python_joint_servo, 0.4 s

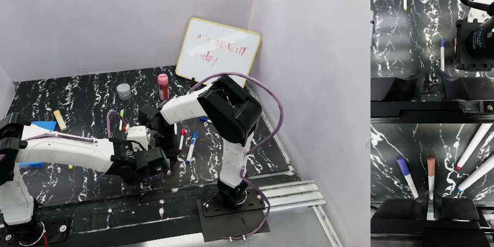R joints 44 94 52 -46 2 48, 169 -114 17, 6 0 -100, -5 -100 0, 11. L joints -82 104 67 -42 -49 -72, 148 -22 64, 76 -3 -65, -5 -100 -1, 35. Camera -304 -102 765, 66 -10 -75, -15 -99 0
right.servo_j([0.771, 1.636, 0.911, -0.799, 0.035, 0.833])
right.gripper.move(0.011)
left.servo_j([-1.430, 1.809, 1.161, -0.733, -0.852, -1.262])
left.gripper.move(0.035)

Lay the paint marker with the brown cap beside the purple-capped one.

right.servo_j([0.783, 1.645, 0.914, -0.799, 0.053, 0.847])
right.gripper.move(0.000)
